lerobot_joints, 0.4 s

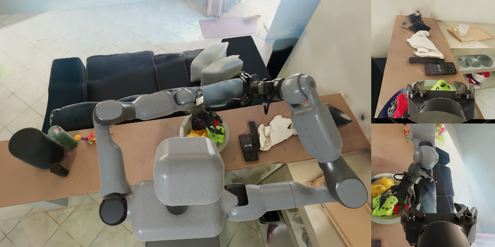R joints 120 18 -119 103 45 -16 -72, 462 -260 424, 53 49 -70, 79 1 61, 89. L joints 136 81 -97 -82 -91 25 34, 401 -250 159, -21 -73 -65, -98 12 18, 80. Camera -98 -22 1190, 46 -3 -89, -6 -100 0
{"right_j1.pos": 120.5, "right_j2.pos": 17.7, "right_j3.pos": -118.8, "right_j4.pos": 103.3, "right_j5.pos": 44.9, "right_j6.pos": -16.1, "right_j7.pos": -72.0, "right_grip.pos": 99, "left_j1.pos": 136.4, "left_j2.pos": 80.9, "left_j3.pos": -97.3, "left_j4.pos": -82.0, "left_j5.pos": -90.8, "left_j6.pos": 24.7, "left_j7.pos": 34.4, "left_grip.pos": 90}

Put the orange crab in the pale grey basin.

{"right_j1.pos": 120.5, "right_j2.pos": 17.7, "right_j3.pos": -118.8, "right_j4.pos": 103.3, "right_j5.pos": 44.9, "right_j6.pos": -16.1, "right_j7.pos": -72.0, "right_grip.pos": 100, "left_j1.pos": 131.9, "left_j2.pos": 77.4, "left_j3.pos": -98.3, "left_j4.pos": -83.2, "left_j5.pos": -91.3, "left_j6.pos": 27.0, "left_j7.pos": 38.6, "left_grip.pos": 90}
